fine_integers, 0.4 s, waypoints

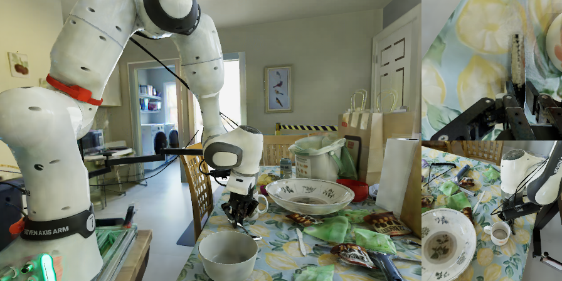R 416 269 14, -9 28 -96, 95 32 0, 19. Camera 290 -489 380, 6 99 -10, 100 -6 -4
41563,26865,1437,-16817,-23481,-2582,1898

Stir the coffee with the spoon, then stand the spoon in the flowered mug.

41654,26640,4195,-16701,-23224,-2806,32
